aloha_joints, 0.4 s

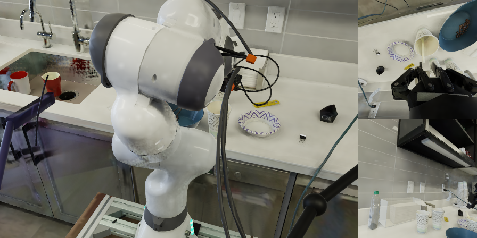R joints 8 -38 -18 -164 -25 154 22, 428 -51 179, 46 -7 -88, 18 98 2, 35. Camera -589 -246 790, 76 27 -58, 33 -94 -1
[0.142, -0.671, -0.315, -2.868, -0.434, 2.685, 0.383, 0.40]

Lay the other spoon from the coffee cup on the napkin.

[0.133, -0.650, -0.326, -2.867, -0.448, 2.711, 0.358, 0.41]
